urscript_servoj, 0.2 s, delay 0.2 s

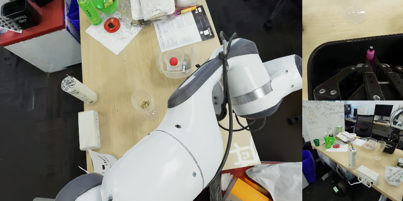R joints -29 60 -18 -63 44 94 31, 593 -340 145, 5 58 -81, 100 1 7, 11. Camera 386 -284 825, 29 17 -94, 3 -99 -17
servoj([-0.5085, 1.0530, -0.3224, -1.1048, 0.7631, 1.6413, 0.5484])
rq_move(222)

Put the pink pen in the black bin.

servoj([-0.5064, 1.0956, -0.3229, -1.0970, 0.7706, 1.6984, 0.5368])
rq_move(254)
